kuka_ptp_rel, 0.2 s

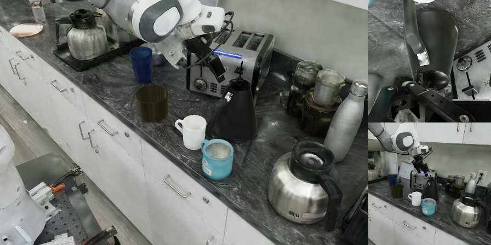R joints 17 1 -18 -130 -7 156 13, 623 -13 410, 42 -6 -90, 17 99 1, 88. Camera 88 -651 925, 43 63 -65, 83 -56 0

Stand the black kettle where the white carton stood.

PTP_REL {A1 -0.85, A2 0.95, A3 0.03, A4 1.22, A5 1.41, A6 -0.09, A7 -2.21}
GRIP(87.4)
